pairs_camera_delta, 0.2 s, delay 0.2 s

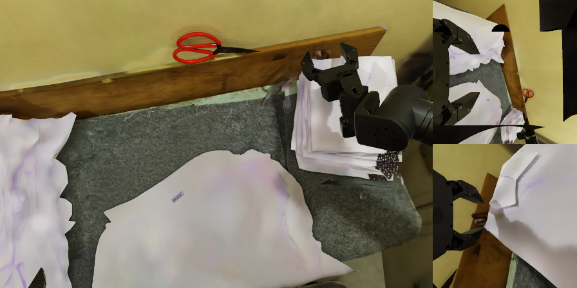R 281 -238 972, 0 -67 74, -95 22 20, 78. L -381 222 732, 19 -58 79, 97 22 -7, 108. Camera 1015, 0 -31 -95

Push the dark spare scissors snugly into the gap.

R: position x=+0 y=+0 z=+0 rotation rx=+0.1 ry=+0.0 rz=+0.0 grip=+1
